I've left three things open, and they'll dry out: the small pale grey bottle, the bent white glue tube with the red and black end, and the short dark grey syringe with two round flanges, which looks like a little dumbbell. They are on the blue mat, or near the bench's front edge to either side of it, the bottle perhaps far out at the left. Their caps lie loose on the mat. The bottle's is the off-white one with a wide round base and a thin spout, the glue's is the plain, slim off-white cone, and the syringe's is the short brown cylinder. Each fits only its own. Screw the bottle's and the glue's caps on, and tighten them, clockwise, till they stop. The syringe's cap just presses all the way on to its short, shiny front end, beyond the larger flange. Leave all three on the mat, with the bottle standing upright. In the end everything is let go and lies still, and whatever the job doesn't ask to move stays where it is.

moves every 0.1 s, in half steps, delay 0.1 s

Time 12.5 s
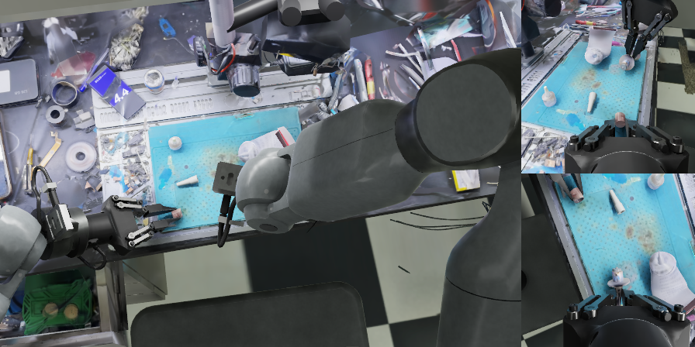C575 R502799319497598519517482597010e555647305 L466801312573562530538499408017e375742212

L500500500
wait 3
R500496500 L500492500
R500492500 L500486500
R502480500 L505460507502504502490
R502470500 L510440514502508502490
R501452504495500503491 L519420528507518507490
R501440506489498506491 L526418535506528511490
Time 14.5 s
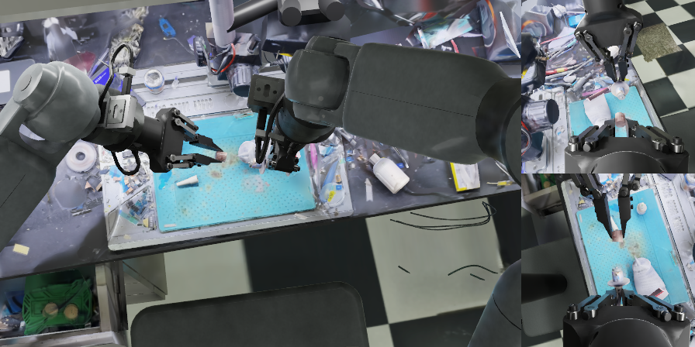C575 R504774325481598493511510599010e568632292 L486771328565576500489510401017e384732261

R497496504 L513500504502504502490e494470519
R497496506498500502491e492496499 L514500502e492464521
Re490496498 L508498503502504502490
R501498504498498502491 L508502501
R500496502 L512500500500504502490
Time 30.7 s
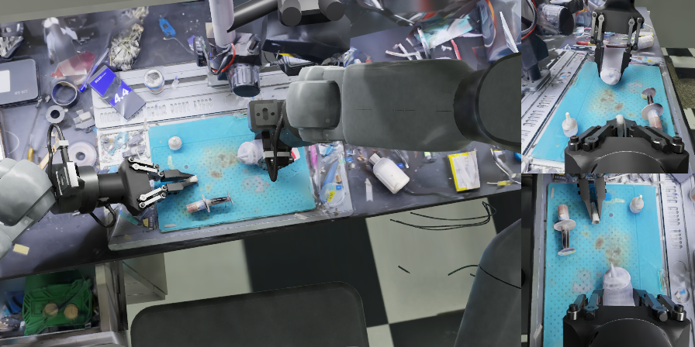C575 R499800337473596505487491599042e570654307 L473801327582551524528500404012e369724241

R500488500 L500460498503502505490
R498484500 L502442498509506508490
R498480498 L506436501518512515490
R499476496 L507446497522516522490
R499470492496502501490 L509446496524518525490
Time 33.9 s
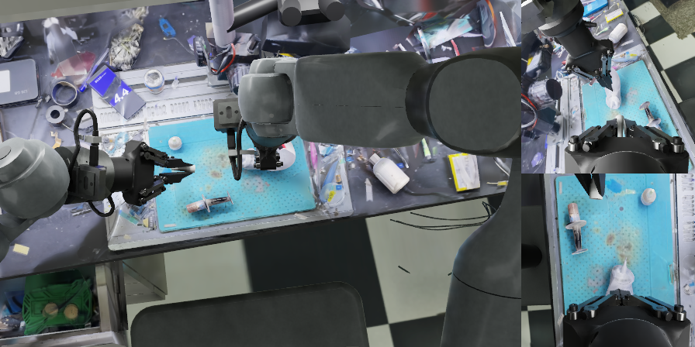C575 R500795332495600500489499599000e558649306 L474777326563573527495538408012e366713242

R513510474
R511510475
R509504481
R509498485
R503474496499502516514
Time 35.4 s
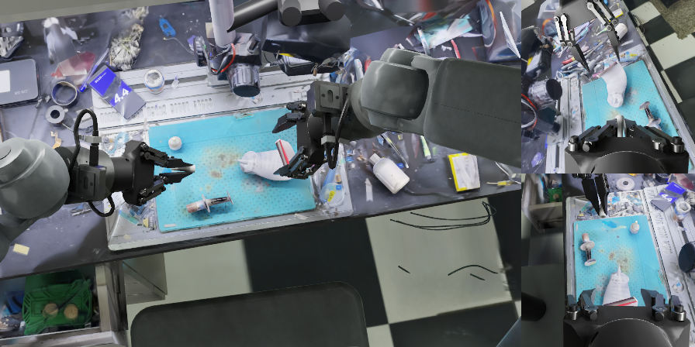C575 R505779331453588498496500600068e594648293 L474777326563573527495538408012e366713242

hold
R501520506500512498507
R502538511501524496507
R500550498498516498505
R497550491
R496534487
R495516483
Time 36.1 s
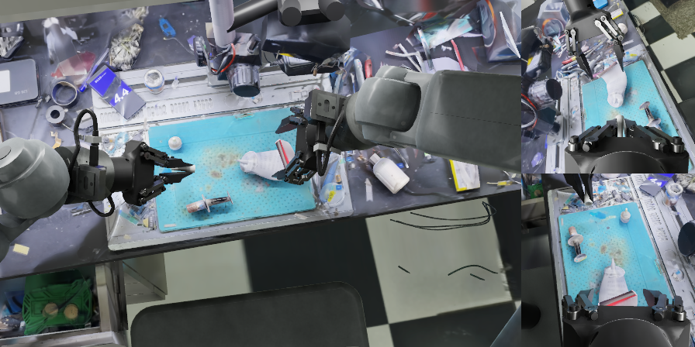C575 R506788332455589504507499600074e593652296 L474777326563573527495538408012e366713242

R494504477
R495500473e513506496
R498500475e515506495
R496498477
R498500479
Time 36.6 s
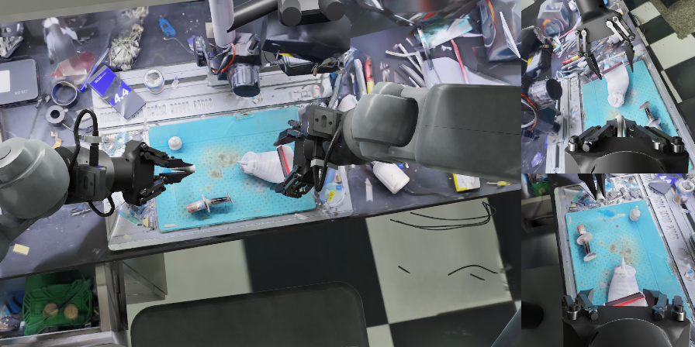C575 R505789327455589504506499600074e594654296 L474777326563573527495538408012e366713242

R498500479
R500500488
R501500494
R503498509
R501498516
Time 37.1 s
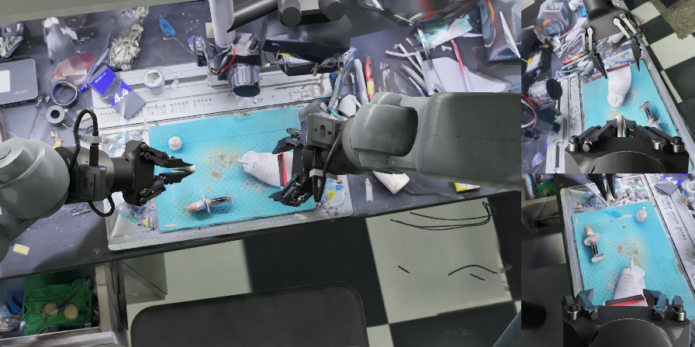C575 R504789324454589503506499600074e595653295 L474777326563573527495538408012e366713242

R500496520
R499496514
R500498510500500500495
R500496510500500500495
R498496512
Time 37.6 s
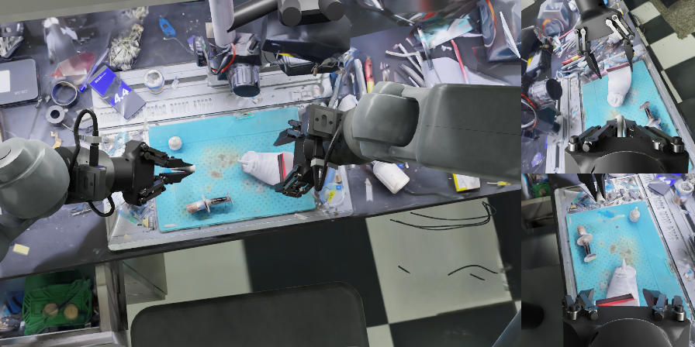C575 R505789328455589504507499600072e594653296 L474777326563573527495538408012e366713242

R498496512
R498496512
R499498506
hold
hold
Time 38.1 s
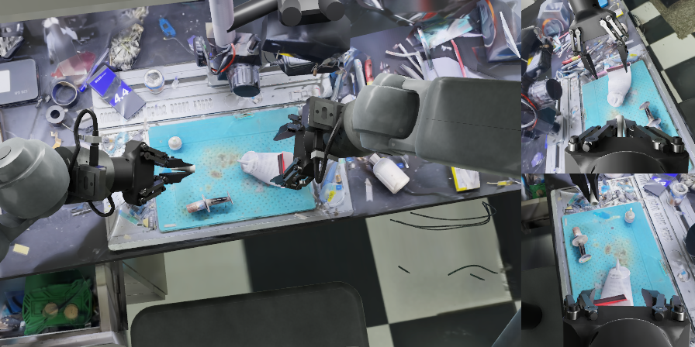C575 R505788330455589504507499600070e594653296 L474777326563573527495538408012e366713242

hold
R492512501498510498500
R486524501497520493500
R483534495497522491500
R481534493497518493500
R485530493497514495500
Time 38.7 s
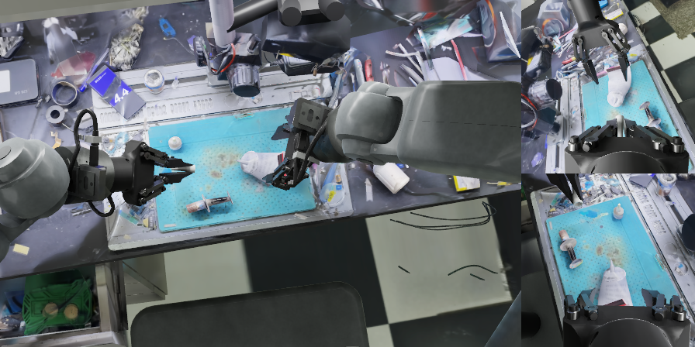C575 R502792331459591509521500598070e590655299 L474777326563573527495538408012e366713242

R491522496499510496500
R492516499
R492514499
R494514501
R495512503e501516506
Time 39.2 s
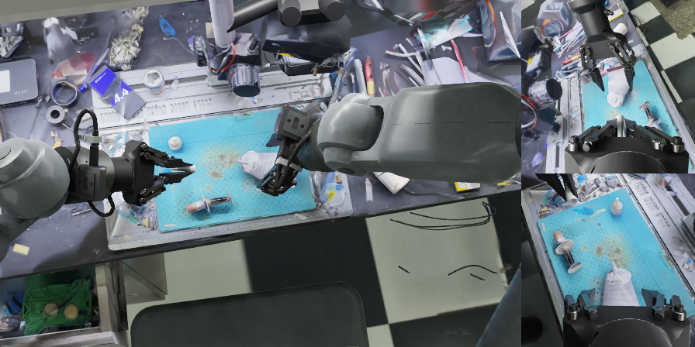C575 R500797331462592510526500597070e587658303 L474777326563573527495538408012e366713242

R495510503e503514505
R497510504
R497510504
R498510502
R498504502500500500460
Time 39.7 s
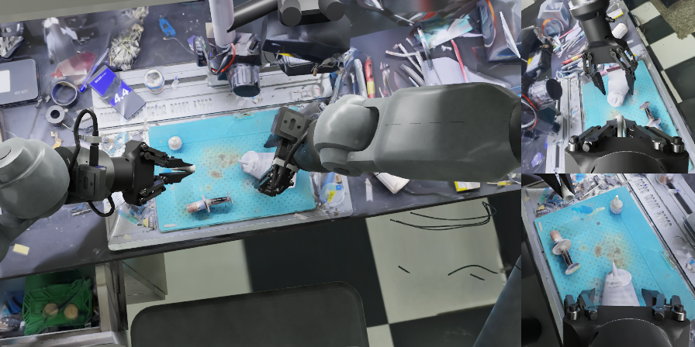C575 R499799331462592510526500596070e586661304 L474777326563573527495538408012e366713242

R500502502500500500460
R500500502500500500460
R498500500500500500460
R498500500500500500460
R500500500500500500460
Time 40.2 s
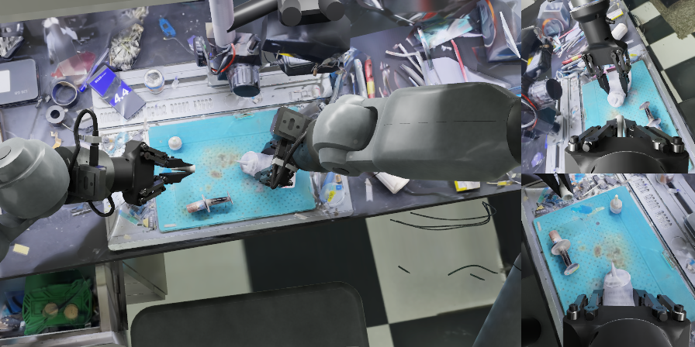C575 R499800331462592510526500596041e586661304 L474777326563573527495538408012e366713242

R500500500500500500460
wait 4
R500496500 L498494498
R500492500 L499488496504502503490
R500484500 L497482495514508511490
R498478498 L497478495521514518490
R496476497 L498476489523516520490
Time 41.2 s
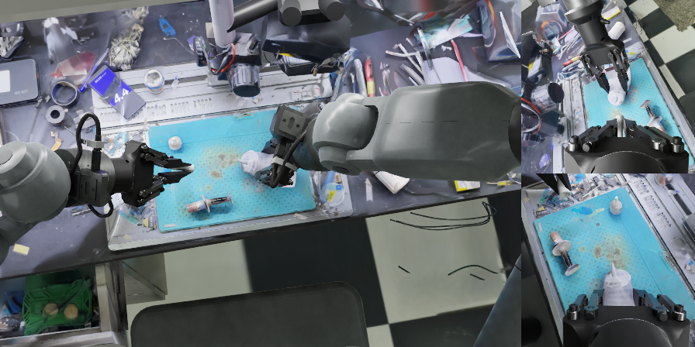C575 R499798331462592510526500596041e586660304 L473775325561574529489544411012e366712242

R495474495 L496476491525516521490
R492466490495496505490 L496478489525518521490
R488458486492492509490 L498478489525518521490
R482454485490490512490 L500478490525518521490
R478452478487490514490 L502482490523518520490
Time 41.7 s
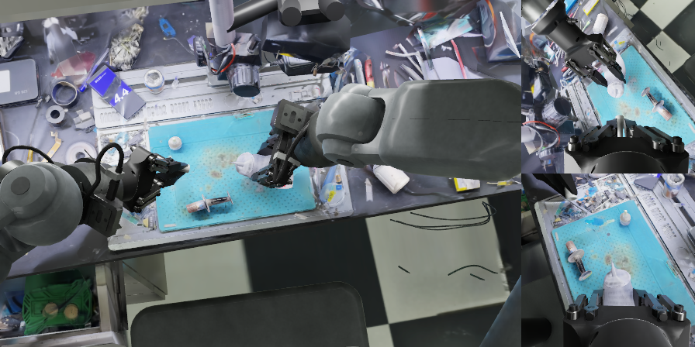C575 R497791328458591504522506597041e589657301 L472769324551577538467558426012e365708242

R474458477487490516490 L504488491523516520490
R473466479489490514490 L508492491521514518490
R482480487492494509490 L510496490514512513490e503510507
R484484489492494509490 L509500494512510512490e504512509
R484486487492492509490 L511504496512510512490
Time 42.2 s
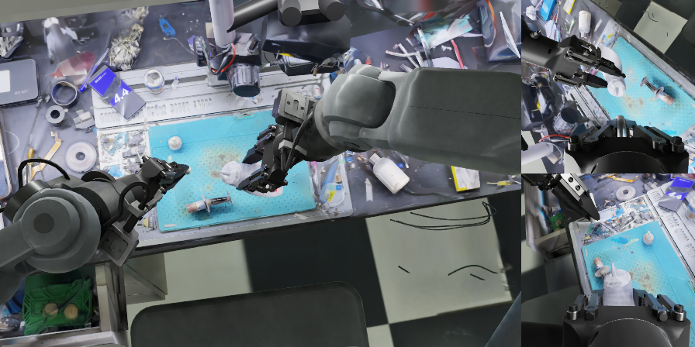C575 R491783322449586491513518598041e592656299 L473766323543577546449563442012e365707243

R486490489492494509490 L514506492512510510490
R487492492495496507490 L509504496509508508490
R492496497495496503490 L509506496505504505490
R494496497497496504490 L509506497503502505490
R494496499e504508501 L509508496504504503490
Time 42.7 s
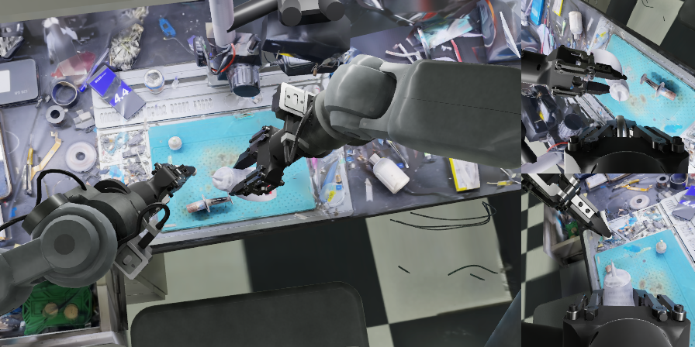C575 R489780319445582483507524597041e592658300 L475767323540577550441564451012e366708246

R495496495497498504490 L509508497
R495494495 L509510497504502503490
R496496499498498502490 L506508499
R496498499 L505508495
L500504498
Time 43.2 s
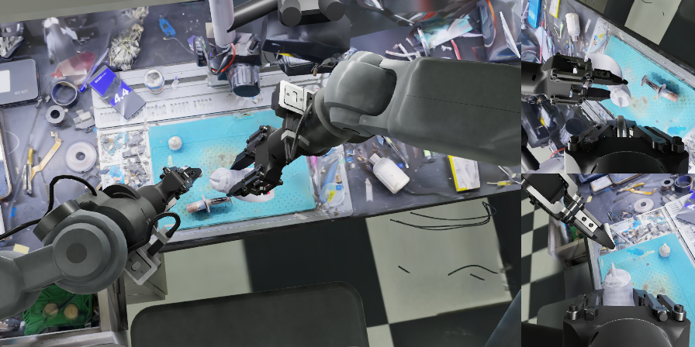C575 R488780319444581481505526596041e592659300 L477768323540576552438564454012e367709248

hold
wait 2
L503506496
L507508495502498500490
L511510496
L513512496
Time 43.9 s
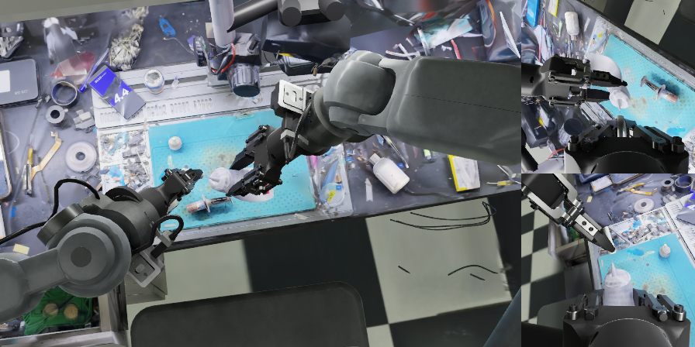C575 R488780319444581481504526596041e592659300 L478769322539575553439564454012e368710249

L512512500
L512514502
L512514500
L510512500e508520503
L506508501e504520499
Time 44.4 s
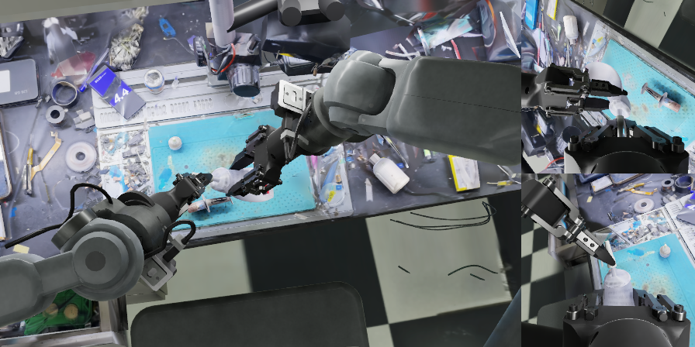C575 R488780319444581481504526596041e592659300 L481772322539575553439564454012e370712252

L506506501
L506508499
L508508499
L504506499
hold
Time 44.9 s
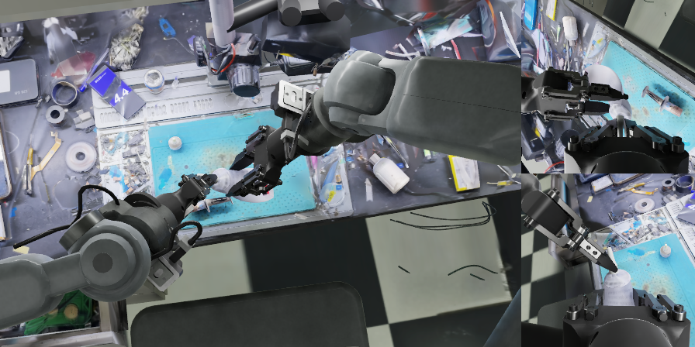C575 R488780318444581481504526596041e592659300 L482774322539575553439564454012e371715253

L500502500500500500514
L500502500500500500513
L500502500500500500511
hold
hold
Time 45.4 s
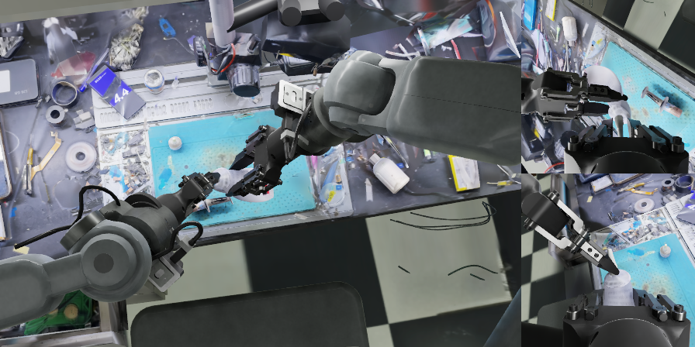C575 R488780319444581481504526596041e592659300 L483774322539575553439564454023e371715253

hold
hold
L500500500491504492500
L500500500484506487500
L493498505480506484500
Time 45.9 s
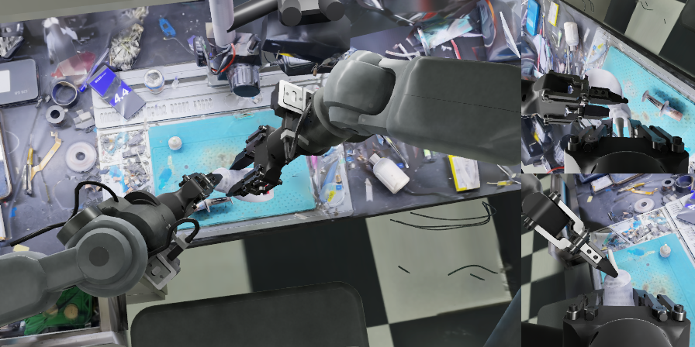C575 R488780319444581481504526596041e592659300 L483774321543576549440564453023e370715251

L495498505477508482500
L495498507475508481500e493506481
L492498509475508481500e498510489
L493500507475506483500
L490500508475506483500
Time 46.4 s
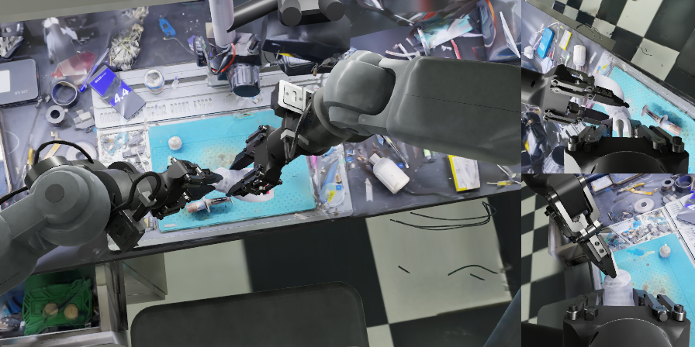C575 R488780319444581481504526596041e592659300 L484774320559576527446562444023e369715247

L495498507473508483500
L492498511472508485500
L494498511474510485500
L494496511474508487500
L494498511463482493500
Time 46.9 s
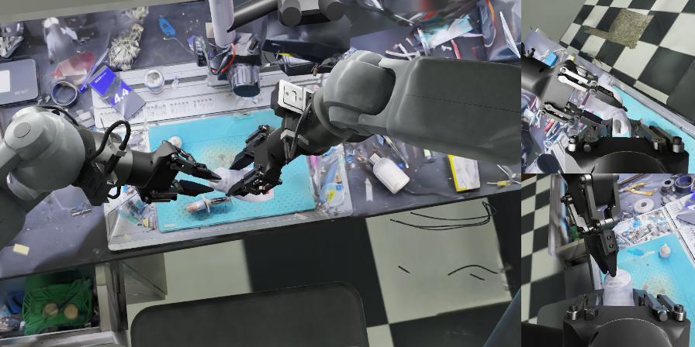C575 R488780319444581481504526596041e592659300 L484775319572569499449553433023e371717251

L496496511453458500500
L497498504473474501500e504512501
L500496502494494499500e502512498
hold
hold
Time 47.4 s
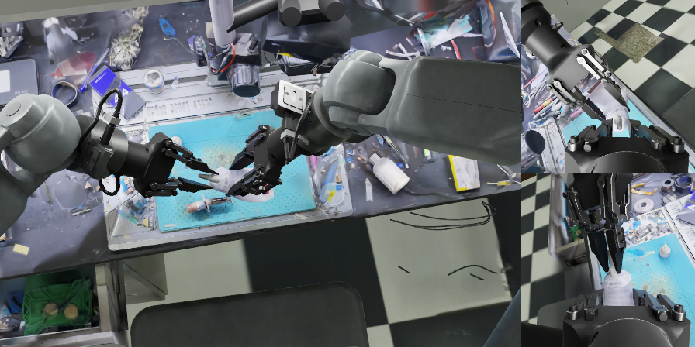C575 R488780319444581481504526596041e592659300 L483775320573569499462538415023e372718253

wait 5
L498498502502500498500
L498498502503498496500
L498500502502498498485
L500500498500500500485
L502498500500500500489
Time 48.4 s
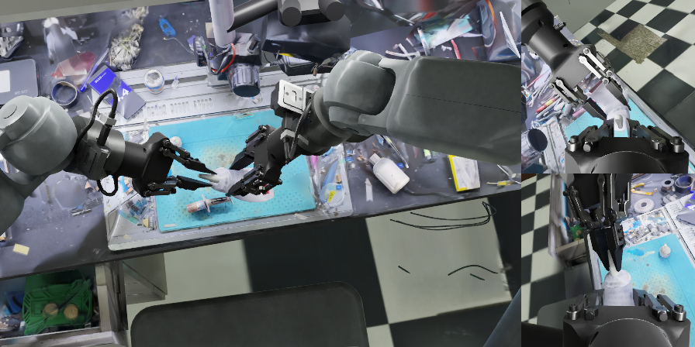C575 R487780318444580481504526596041e592659300 L483774321574568500464539415012e372718252

hold
hold
hold
L504504501513512498505
L508508499523522498500
L508508499516514499500
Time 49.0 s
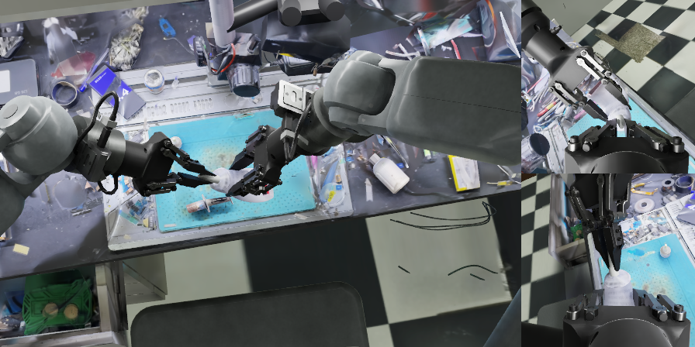C575 R488780319444581481504526596041e592659300 L483774321574567500460544420012e372719252

L507506497536534500500
R496496497 L505504495565560500500
R496496497 L503502494573570499500
R496496497 L503502494573570499500e505530485
R496496497 L503504494574570497500e483376529
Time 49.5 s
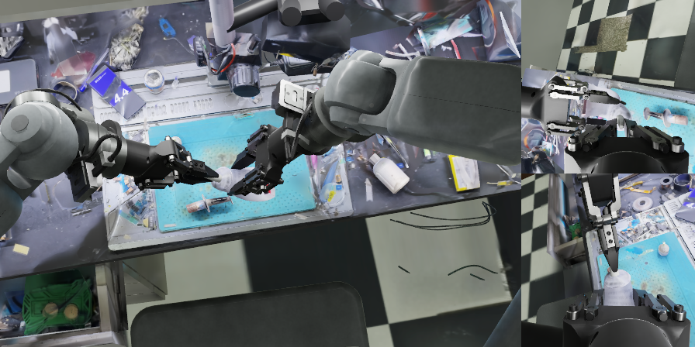C575 R488780319444581481505526597041e592659300 L484774322574567500435572476012e372718252

R496496497 L505504495572570497500
R491494494 L494502489585582501500e485348536
R490492490 L485504481597596501500e493402517
R490494488 L484506477603606502500e496436509
R492494488 L484506475609612503500e499456508
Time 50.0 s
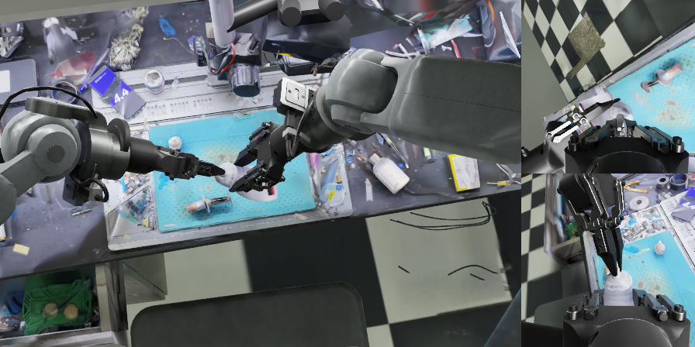C575 R489780320445581482506525597040e592659300 L487773324575566503440567544013e370702256

R492496488 L485508473615618506500e501468508
R494498487 L485512471616620509500e503478507
R498500487 L483514471614616510500
R500500490 L484516475608608509500
L484516487596592507500
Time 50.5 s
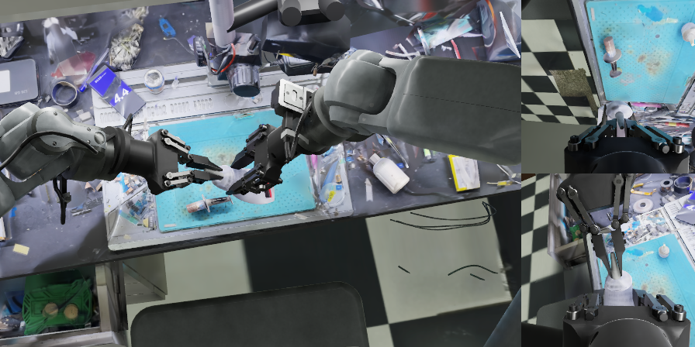C575 R487780318444580480504526596040e592659300 L487772319575566499513487598012e370697257

R501500504 L486514498579574504500
R503502507 L489512502555552502490e502510502
R503502507 L489510504538534501490e502508502
R503502505 L485504503520516502490
R504502503 L480500500504504503490
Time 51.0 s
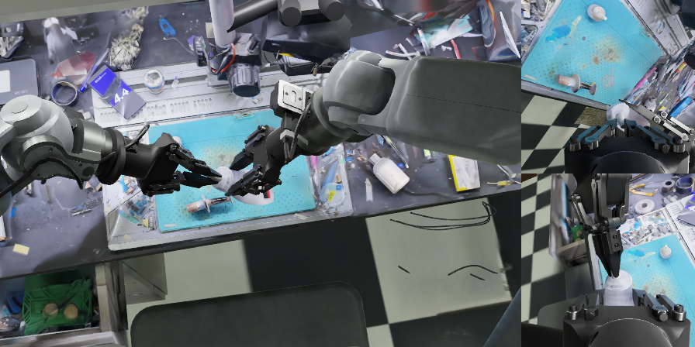C575 R487779318444580481504526596040e592659300 L485773319574567498550447569012e371697258

R504502503 L484502501
R508506503 L487506502
R509508504 L487506504
R509508504 L487506504
R508508503 L487506502
R508508503 L487506502
R509508504 L489506504
R509508504 L489506504
R509508504 L489506502
R509508504 L489506502
R509508504 L489506504
R509508504 L489506504
R509508504 L489506502
R509508504 L489506502499498504514
R509508504 L489506504499498504512
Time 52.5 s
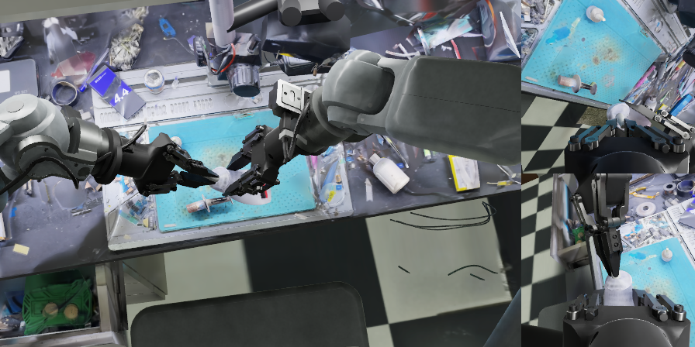C575 R486779318443580480503526596040e592659300 L484772318574567497551447568013e370696258

R508506503 L489506502500500502510
hold
hold
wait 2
L492490501496496499500
L482482501494492501500
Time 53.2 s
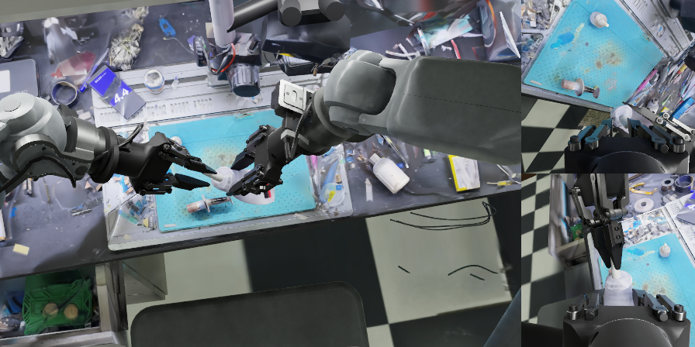C575 R488780319444581481504526596040e592659300 L483773319573568498551448569023e370696257

R506502513501506496490 L467468502490488500500
R512502524504512491490 L461458501486486499500
R520506544507518483490 L455454504484486501500
R524510549507522481490 L457452504484486501500
R525518551508524479490 L474470510459460501500
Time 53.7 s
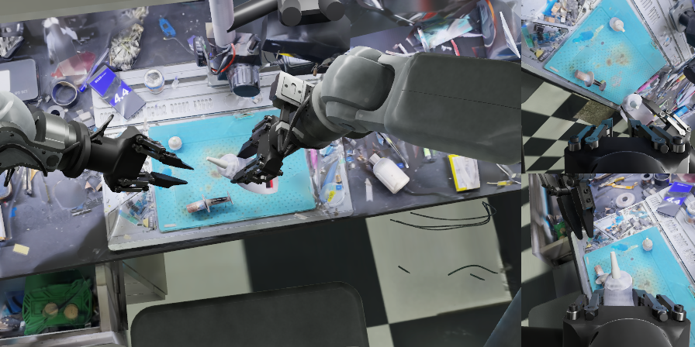C575 R490781325449585489517522596040e590657300 L474765318573568497543458580023e367693251

R527524552508524479490 L491488506431434502500
R524534547508524479490 L501500496420428502500
R521540542508522479490e440482518 L501498496425430501500
R511528518504512487490e443476512 L500498498455460500500
R510528514504506489490 L500498498463468501500e497512493
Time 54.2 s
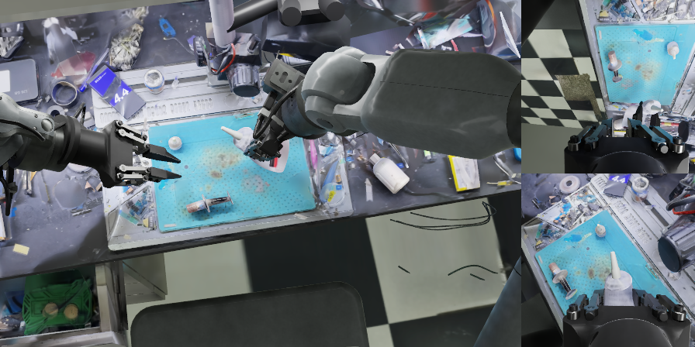C575 R496788338465593505541511591040e582654303 L472762320574567498489516598023e366691248

R509532516503506492490 L502498502457460500500e499512496
R508536512501506492490 L502496500460462499500
R509532508499506494490e465500512 L500498498467470500500
R506526503e468496508 L502498500465468500500
R506522503 L502498498462464499500
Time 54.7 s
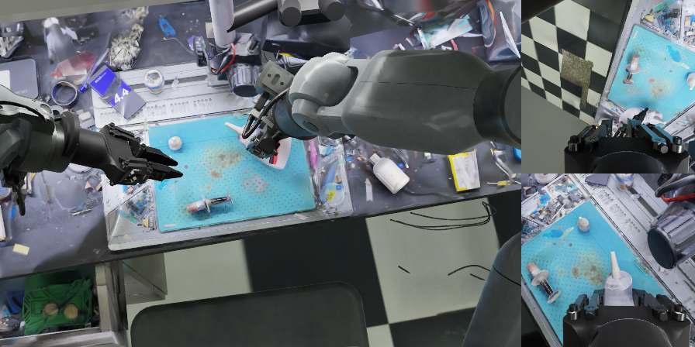C575 R497794341469595508546507589040e575654305 L472762321574567498461545580023e365692248

R504518501 L500498498465468500500e501476504
R502514498 L500498498473476501500e506450511
R502512498 L498500502477480504500
R502514498e485498503 L500500500461466503500
R502514498e483498503 L500500500447452501500
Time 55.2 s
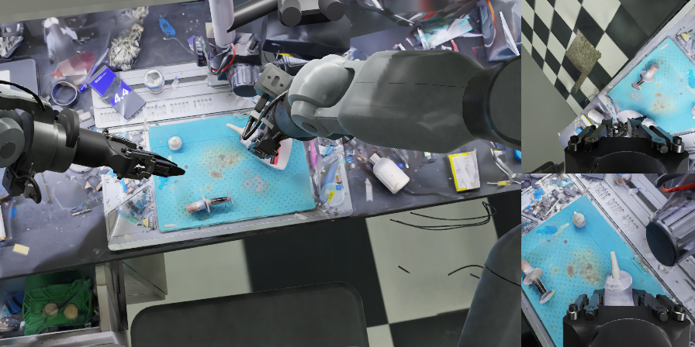C575 R497798342470595508546507589040e572655306 L472762321575566498443566549023e367684249

R505512497 L494502501448452505500
R502506498 L492504497438444505500e529424521
R502504498 L496500497424432503500
R500502498500500500527 L494502499416424503500e545418531
R500502498500500500527 L492504501408416504500e545428531
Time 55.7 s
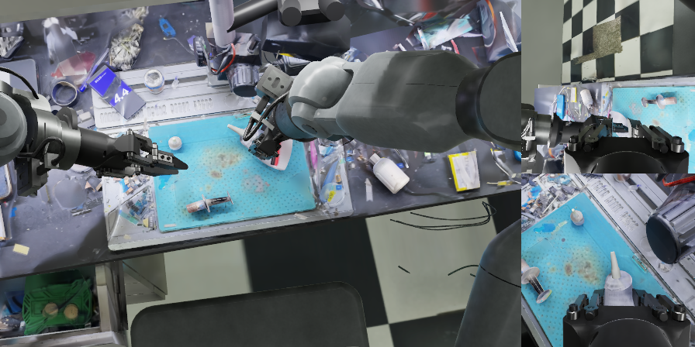C575 R498799342470595508546507589040e571655307 L473762321575566499435574480023e372667255

R500504498500500500524 L492504501436442505500e531452520
R501504496500500500508 L492502499465470504500e518474511
R503502496 L496500501491494503500
hold
hold
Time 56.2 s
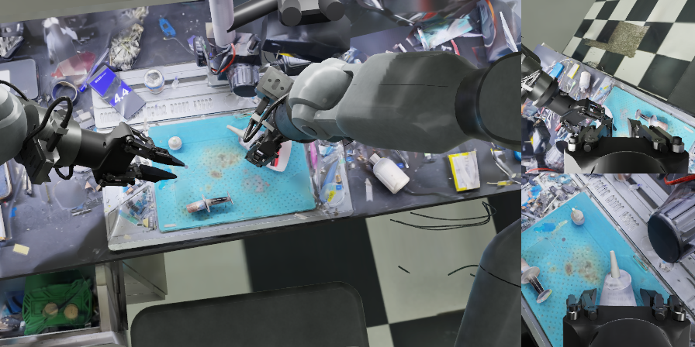C575 R498800341470595508546507589065e571655307 L471763321574567499447558438023e378659258

hold
R506476499 L500498502465468500500
R515452497 L500498500431436502500
R517430497 L496502501432438504500e507494507
R519424497 L494502501445448502500e492512499
R516422499 L500500502449452499500
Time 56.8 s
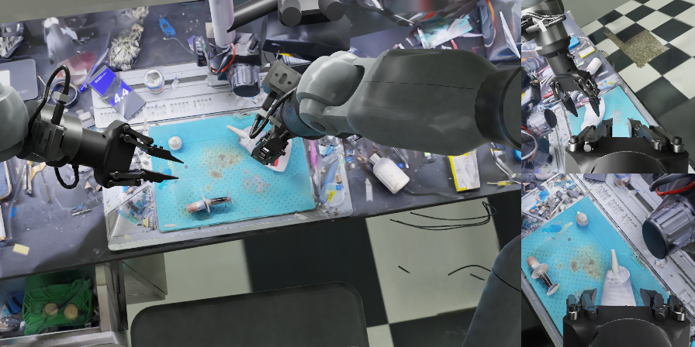C575 R500790340470595508546507589065e574649303 L471763321574568500477525406023e381656260

R512450500 L500502500469472501500
R533474496495504495491e490464476 L494520511489480506512
R561486487488510488491e482460476 L488534520495476507512
R568484494490510486494 L489534516495478507509e492516501
R564484493490510488500 L489536516493478507500e491520503
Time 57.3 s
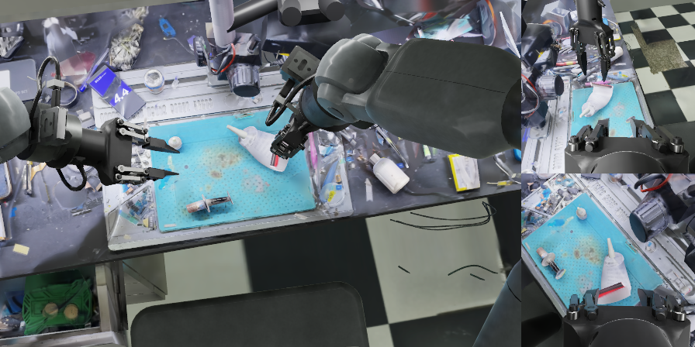C575 R509781338475597504550509586058e576640295 L469767324571570507504506400034e380657261

R571490490490512490500e482468478 L490534523495478505500
R572490493490512490500e473464479 L488536524497478508500
R555494498494506489500 L491526515497486506500
R551498497494506491500 L494528513495486505500
R563502489490508490500e475484491 L488538522495480505500
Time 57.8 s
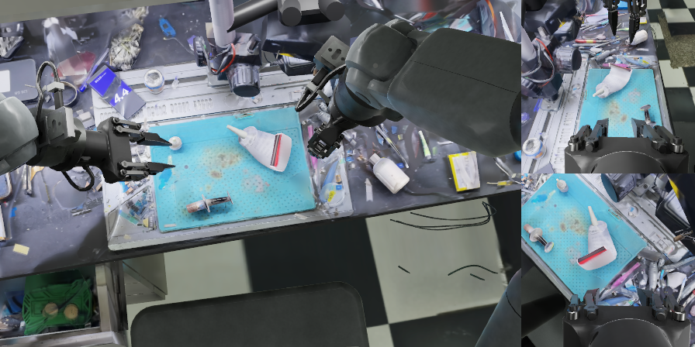C575 R525780336484599498557512581057e573633291 L466775330565574516521503402035e380660262

R575502489490512490500e469482490 L485544526497478508500
R553500497496508491500 L489530516497484506500
R552506495494508491500 L492530513497484506500e497522508
R554510491490508490500 L491536519497482506500e496526509
R556514492492508490500e482504509 L493536515495484503500
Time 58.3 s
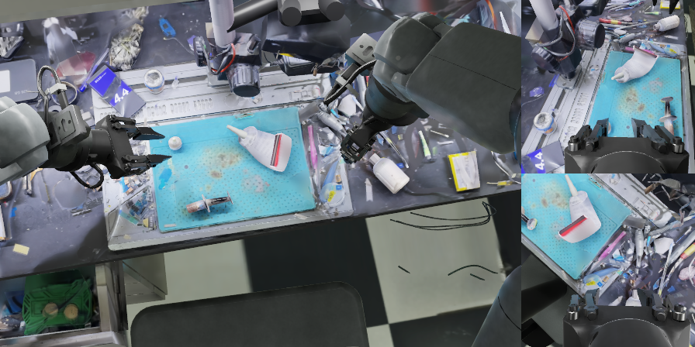C575 R539781333491599491564513576057e569631290 L462783335557578525537502407035e381663265

R544512494493506493500e480502509 L493528515497486504500
R534508494495504495500 L496518511497490504500
R527510497495504495500 L497516506497492504500
R521510496495504495500 L497514508499492504500
R519510495497504495500 L499514506500494502500
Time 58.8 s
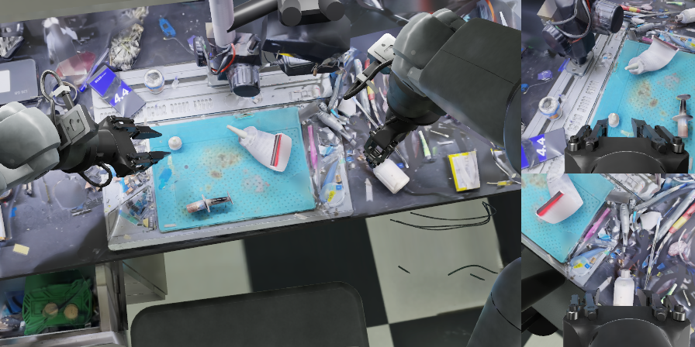C575 R548783332496599486568513572057e567633292 L461789338552581529547501412035e381666268

R515508497496504497500 L502512502498496502500
R513508498 L500510502
R511508498498502498500 L499506504500496500500e496512499
R511506498e489504506 L499506504e494512499
R511506498496502497500e489504506 L500508502500496502500
